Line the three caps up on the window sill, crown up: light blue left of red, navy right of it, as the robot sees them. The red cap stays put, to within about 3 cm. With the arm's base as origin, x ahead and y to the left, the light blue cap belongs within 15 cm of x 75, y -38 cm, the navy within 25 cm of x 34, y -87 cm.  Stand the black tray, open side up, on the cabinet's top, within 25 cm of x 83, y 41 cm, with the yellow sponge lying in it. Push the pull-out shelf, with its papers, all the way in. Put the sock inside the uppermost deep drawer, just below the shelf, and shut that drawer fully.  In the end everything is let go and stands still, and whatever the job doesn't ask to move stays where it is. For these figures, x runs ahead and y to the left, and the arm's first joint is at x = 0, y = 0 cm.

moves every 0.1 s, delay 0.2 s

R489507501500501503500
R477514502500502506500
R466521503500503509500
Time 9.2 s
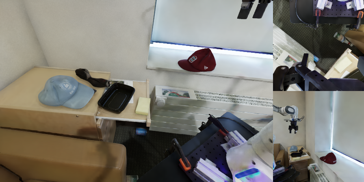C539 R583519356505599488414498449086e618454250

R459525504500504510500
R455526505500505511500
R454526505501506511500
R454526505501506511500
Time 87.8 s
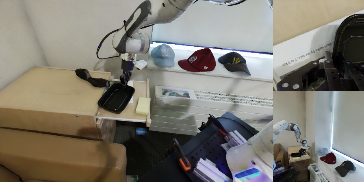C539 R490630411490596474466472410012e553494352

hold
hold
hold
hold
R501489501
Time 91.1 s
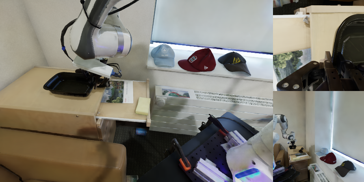C539 R453604374474596504405474516011e540469316

R487532506501503501490
R484527506
R482523505
R482522504
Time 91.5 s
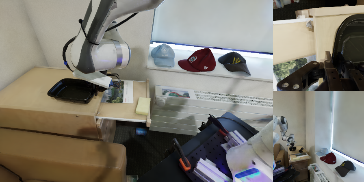C539 R455612374475597505405475518011e537473317

R483522503
R483521504
R484521504
R484520504
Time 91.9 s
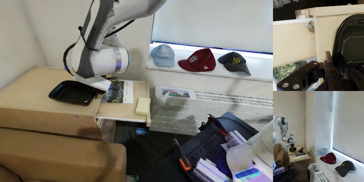C539 R454616374476597506405475519011e535476317

R484520504
R484517504
R484514504
R484511504
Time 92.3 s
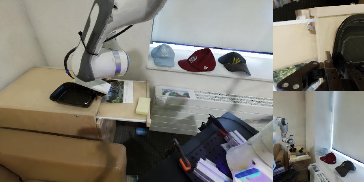C539 R454619374476597506405475519011e534478318

R485509503
R487508504
R490506503
R495504502
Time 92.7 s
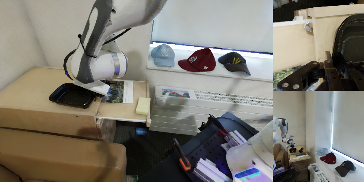C539 R452621374474596506406474519011e533480319

R498502500
hold
R502501498
R503500498
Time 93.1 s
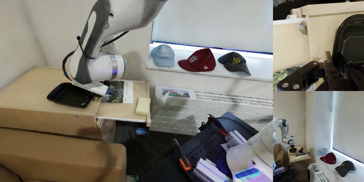C539 R450622375473596506406473519011e532482321

R503500498
R503500498
R503500498
R503500498
R503500498
R503500498
R503500498
R503500498
R502500498
R502500498
R502500498
R502500499
R502500499
R502500499
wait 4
R500498500500500500540
R501497500500500500540
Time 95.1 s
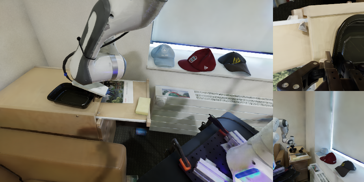C539 R450622375473596506406473519011e532482321

R503487499500500500540
R503475500500500500540
R510457501501500501540
R518442501501500501540
